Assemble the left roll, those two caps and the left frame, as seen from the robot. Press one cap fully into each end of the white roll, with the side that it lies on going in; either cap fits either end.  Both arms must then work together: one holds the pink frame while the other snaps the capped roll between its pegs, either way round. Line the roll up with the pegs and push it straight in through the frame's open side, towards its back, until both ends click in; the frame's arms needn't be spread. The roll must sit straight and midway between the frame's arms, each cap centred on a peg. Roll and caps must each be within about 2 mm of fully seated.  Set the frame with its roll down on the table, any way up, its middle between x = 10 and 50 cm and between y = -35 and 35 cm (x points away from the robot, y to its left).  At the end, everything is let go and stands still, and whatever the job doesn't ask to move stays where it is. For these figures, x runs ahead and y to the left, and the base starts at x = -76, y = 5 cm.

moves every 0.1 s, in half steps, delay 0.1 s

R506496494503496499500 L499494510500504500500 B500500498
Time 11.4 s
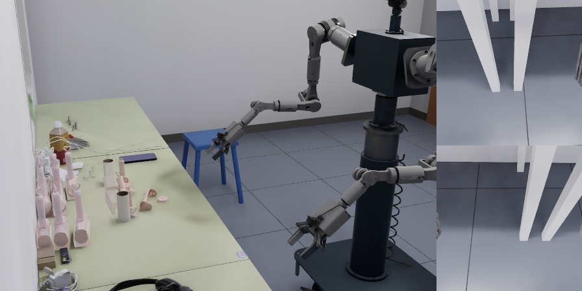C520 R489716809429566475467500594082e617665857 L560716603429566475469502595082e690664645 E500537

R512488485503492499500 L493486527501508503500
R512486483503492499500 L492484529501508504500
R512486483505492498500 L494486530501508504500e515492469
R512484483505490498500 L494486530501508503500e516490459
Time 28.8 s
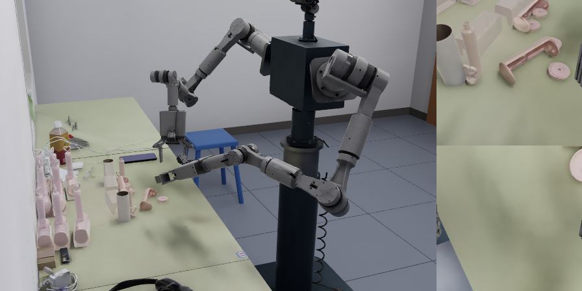C520 R457684705499598480400500503082e469638785 L456669646432543559566500576082e574645558 E500537

B518504500
B518504500
B518504500
B518504500
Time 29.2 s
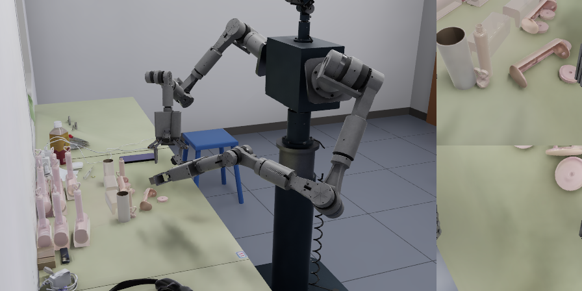C520 R453684703499598480400500503082e464638782 L451669644432543559566500576082e569645556 E500537

B518503500
B518503500
B518503500
B518504500
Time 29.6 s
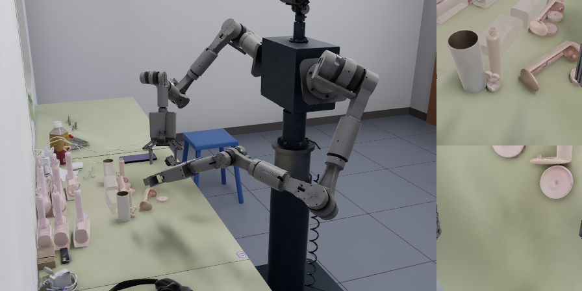C520 R449684700499598480400500503082e460638780 L447669641432543559566500576082e565645553 E500537

B518504500
B518504500
B518504500
B518504500
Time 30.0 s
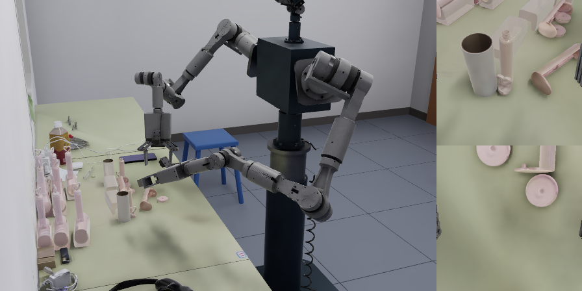C520 R444684698499598480400500503082e455638777 L442669639432543559566500576082e560645551 E500537

B518504500
B518503500
B518503500
B518503500
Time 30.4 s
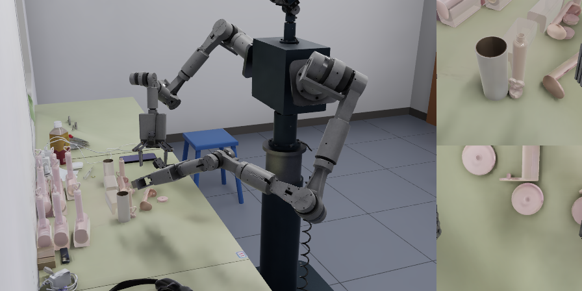C520 R440684696499598480400500503082e451638775 L438669636432543559566500576082e556645549 E500537

B518504500
B518504500
B518504500
B513503500
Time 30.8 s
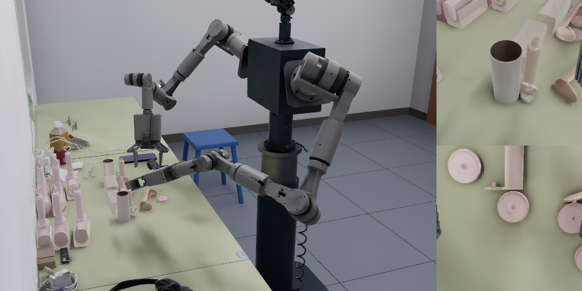C520 R435684693499598480400500503082e447638773 L433669634432543559566500576082e552645546 E500537

B509502500
hold
hold
hold
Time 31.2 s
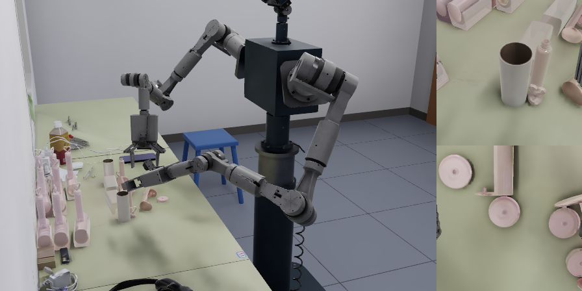C520 R433684692499598480400500503082e444638771 L431669633432543559566500576082e549645545 E500537

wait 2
R501512503504500499500 L496510505
R502522507511500499500 L494520511
R503522510511500499500 L494522513
R504520508508500501500 L494520513
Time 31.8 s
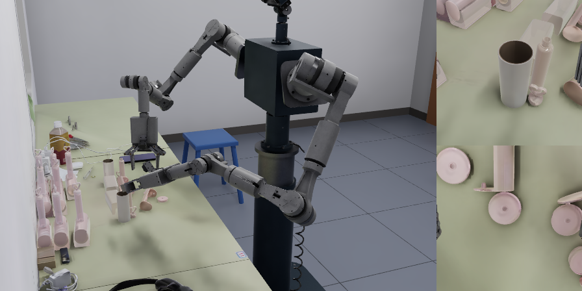C520 R433686693500599484400500503082e444638770 L430672634432543559565500576082e549646547 E500537

R502518507506500500500 L494518511
R502516505506498500500 L497516509
R502514505506500500500 L497512508
R503512503504500499500 L497512508
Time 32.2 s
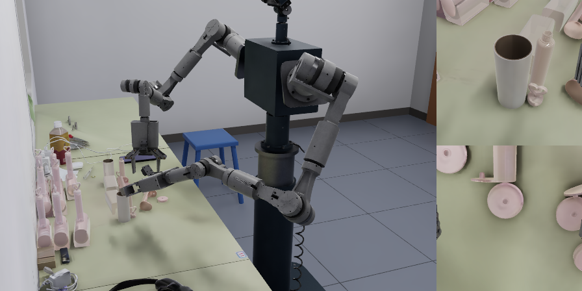C520 R434690694500599489400500503082e445638769 L429675636432543559566500576082e548647549 E500537

R502512505504500499500 L496512507501500503500
R501512504506500500500 L496512507
R501510503 L498512506
R501508503504500499500 L498508506
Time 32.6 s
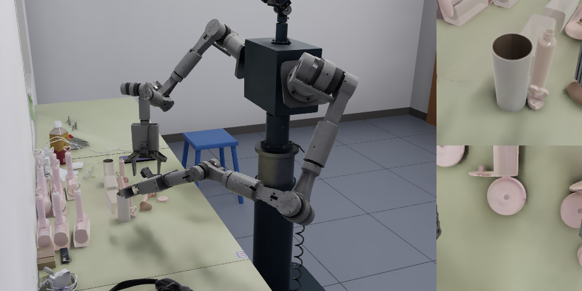C520 R434693695500600493400500503082e445638767 L428677638431542560566500576082e548648551 E500537

R501508503 L498508506
R502508501 L498508506
R501508503504500501500 L499508504
R501508504 L499508504
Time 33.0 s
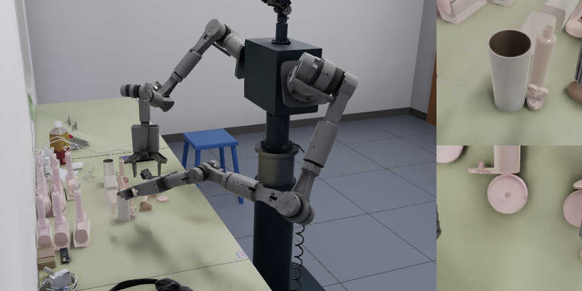C520 R434694696500600496400500503082e445638767 L427679639431542560566500576082e548649552 E500537

R501508503503498499500 L499508504
R501508504504500499500 L496508505
R501508503 L496508505
R502506501503500499500 L499506504
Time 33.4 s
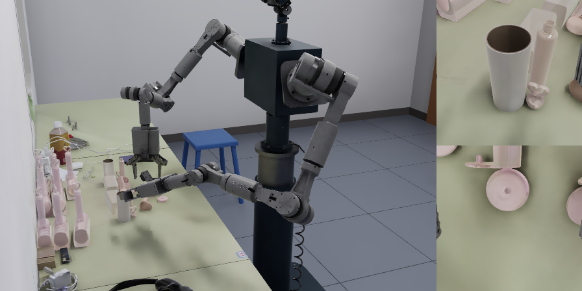C520 R434696697500600498400500502082e445638766 L427681639431542559565500576082e548649553 E500537

R501508503 L499506504
R501508503504500501500 L498508506
R501504503 L499506504
hold
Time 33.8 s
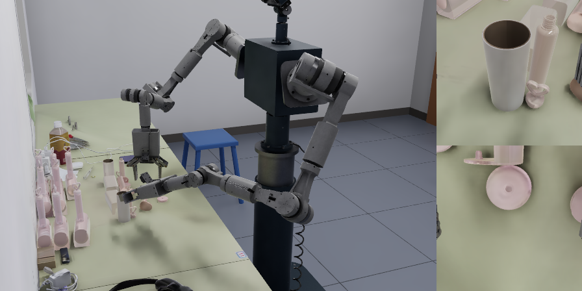C520 R435698697500600501400500502082e446638765 L427683640431542559565500576082e547649553 E500537

hold
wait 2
R499512497500500500486 L494506500500514500496
R499524496500500500486 L490510505500530500500
R501516498501500498489 L488510492496520501500
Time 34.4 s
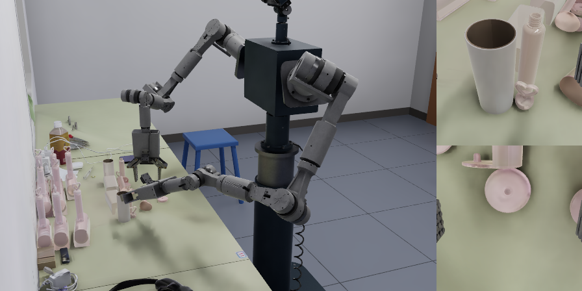C520 R434699697499600501400499503073e446638765 L427684643437541566572498570080e541643549 E500537

R502514501501500498490 L499500516496520501495
R500510500500500500492 L495506502498516499500
R500504500500500500492 L486512474493506502500e404372484
R501510498 L482512479495520502500e399378524
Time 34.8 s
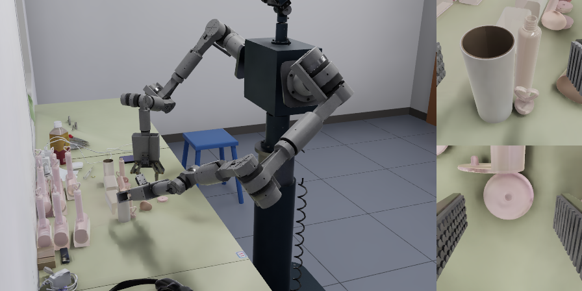C520 R435702697500600501400500503055e447639765 L425684643444541572579499562074e517616539 E500537

R501518498 L488516498497534501500
R501518498 L499532497494544498500e395418589
R500510500 L492516493493526502500e447466556
R500506500 L489508502496514501494
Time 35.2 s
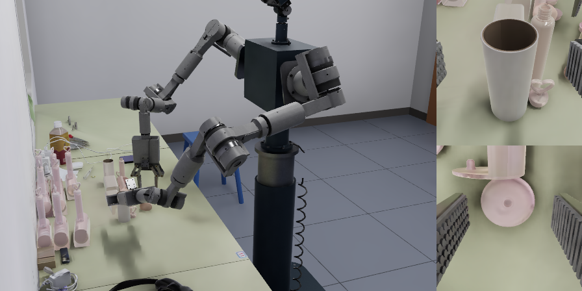C520 R435704696500600501400500503053e447640765 L422686641459541582590500545074e499599549 E500537

R500508500 L493512508498516499494
R500510500 L491514508497514501495
R500508500 L495514509500508500500
R502506501 L497510509
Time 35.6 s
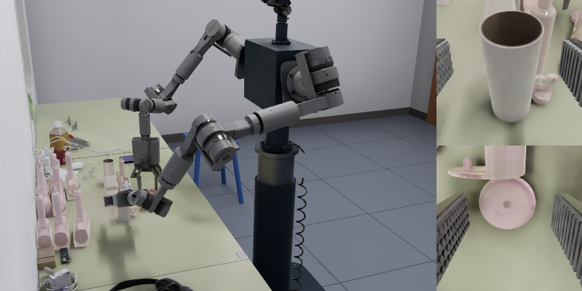C520 R434706697500600501400500503053e448640765 L420688643468542585594501535067e494599557 E500537

R502504501 L497510509
R500504500 L497508508
R500506500 L497508508
R499504502 L497508508500502500500
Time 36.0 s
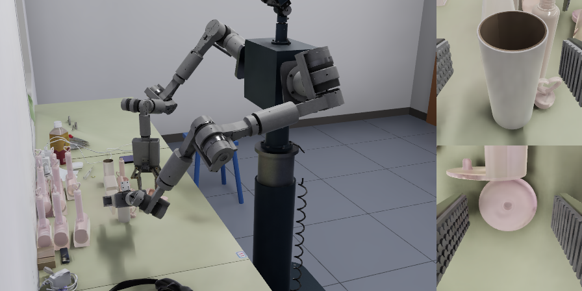C520 R435707697500600501400500503053e448640765 L419689645469542585594501534067e493601560 E500537

R499502502 L499506504
R500504500 L499506504500500500493
R500504500 L498504506500500500493
R500504500 L499506508500500500495
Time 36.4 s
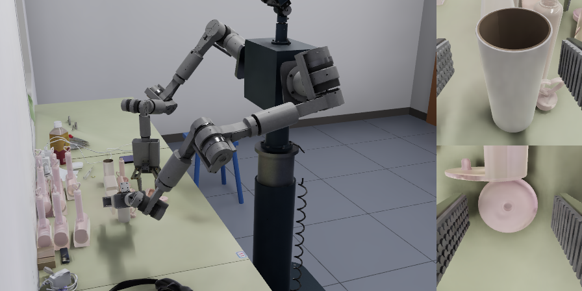C520 R435707697500600501400500503053e448641765 L419690646470542586594501533063e493603562 E500537

L497506508
R500504500 L497506508
R500504500 L497506508
R502504501 L498506506
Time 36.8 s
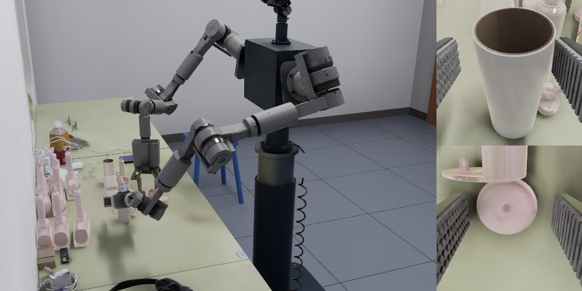C520 R434708697500600501400500503053e449641765 L418691648469542586594501533059e493604563 E500537

R502504501 L498506506
L498504506
hold
hold
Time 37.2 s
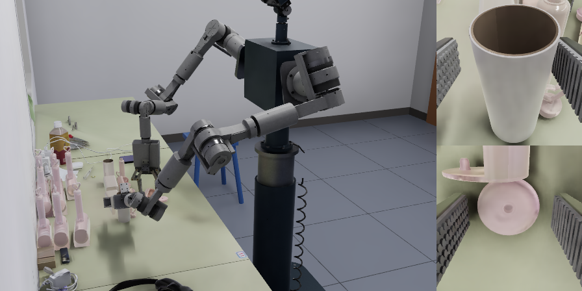C520 R435708697500600501400500503053e449641765 L418692649469542586594501533059e493605564 E500537

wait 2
R500502500 L506504496
R500504500 L511508493
R498504499500500500491 L508506496500500500491
R500502500500500500491 L501502498500500500491
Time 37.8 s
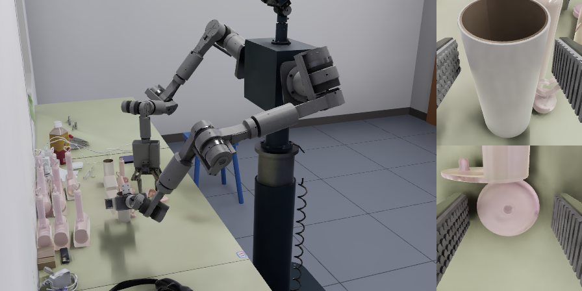C520 R435709697500600501400500503053e449641766 L420694648470542586594501533058e493605564 E500537

R500500500500500500482 L500500500500500500482
R500502500500500500482 L500500500500500500482
R500502500500500500482 L500500500500500500482
R500500500500500500482 L500500500500500500482
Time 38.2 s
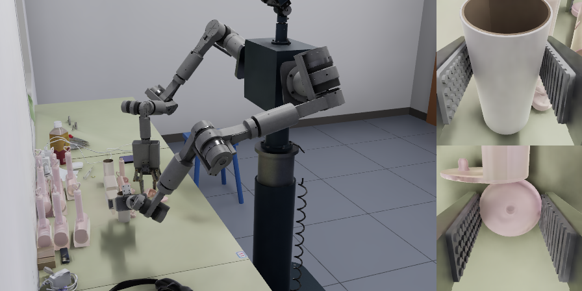C520 R435709697500600501400500503038e449641766 L420694648470542586594500533041e493606564 E500537

R500500500500500500491 L500500500500500500491
R500502500500500500491 L500500500500500500491
R499490502500500500491 L502490494500500500491
R499476502498498499490 L503480491
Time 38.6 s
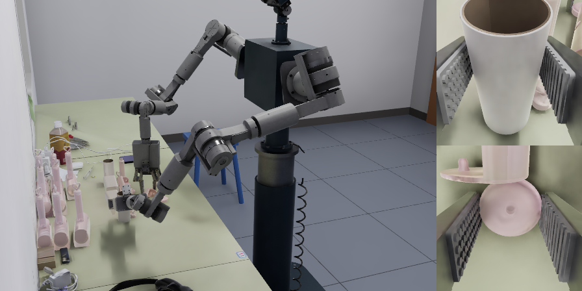C520 R435709697500600501400500503038e449641766 L420694648470542586594500533041e493605563 E500537

R499474504 L504476489
R499474504 L502474488
R499478502 L501478490
R500478500498498499490 L504480493498498499490
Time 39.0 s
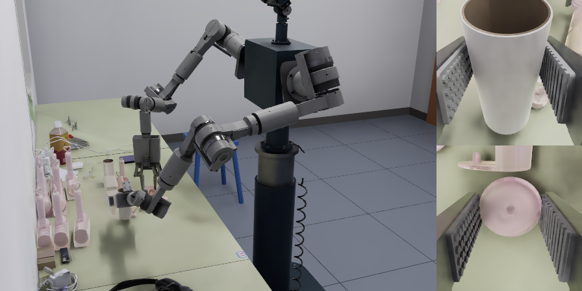C520 R435703697500600500400500501038e447640766 L421689645470542586594500533041e493600559 E500537

R500474500 L508480494
R498472499496500499490 L506476494498498499490
R498472499 L507478492
R497474501498498499490 L507478492498496499490
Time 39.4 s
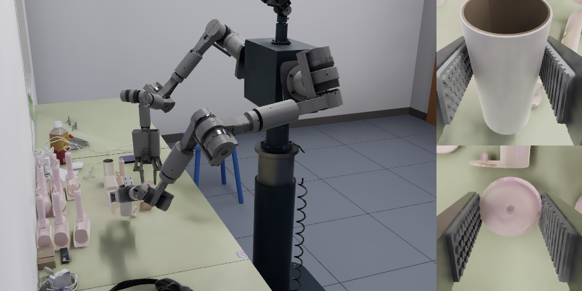C520 R435698697501600499400502500038e446638766 L423685644469544584594500535041e494594555 E500537

R498474499 L506480494
R498474499498498499490 L506478494
R501484498 L504486495e510494482
R501484498498500499490 L509492499498496499490e513496479
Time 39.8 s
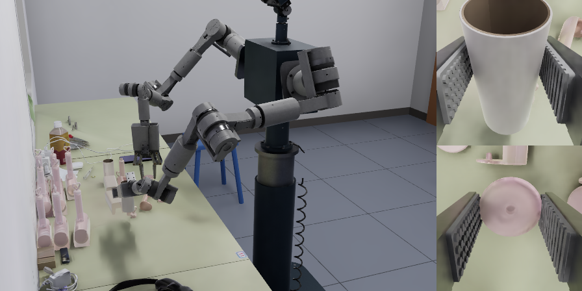C520 R435692697502600497400502499038e444636766 L424681643468545584593500536041e495590550 E500537

R503476497499498497490 L516490503
R503474497497498497490 L518486504499498497490
R503472497 L516488501498496499490
R504474499498498499490 L518486504498496499490
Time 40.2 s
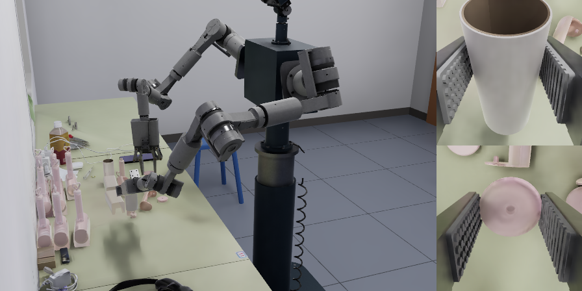C520 R436687697504600496400504498038e443635765 L428679643466547582592500538041e498588546 E500537

R506474496 L516486503
R503476497498498499490 L516490503498498499490
R510482495496498499490 L519496506498496499490
R517486493 L521498512498496499490
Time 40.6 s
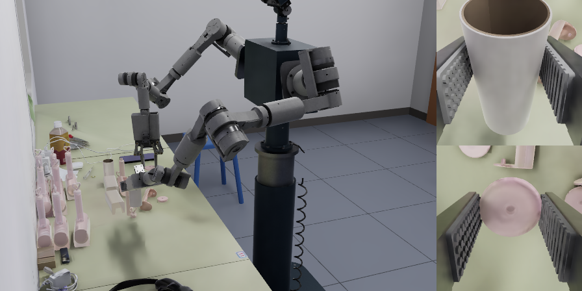C520 R437682696505600494400505496038e442634764 L431677644465548580592500540041e501586542 E500537

R520486492496498499490 L525500513
R520486490 L525500513501496498490
R520488492499498497490 L525502513499496497490e529536476
R520486490 L527504513499496497490
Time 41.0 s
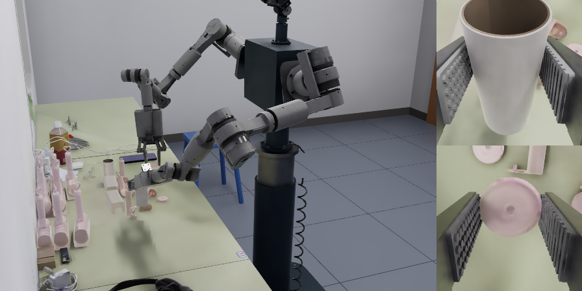C520 R441679695506600493400505495038e442634763 L436677646463550578590500543041e505591538 E500537

R518488491496500499490 L521502512
R520490490 L521500512501498498490
R522494491498498499490 L523502512498496499490
R525494489 L523502514498496499490e542560487
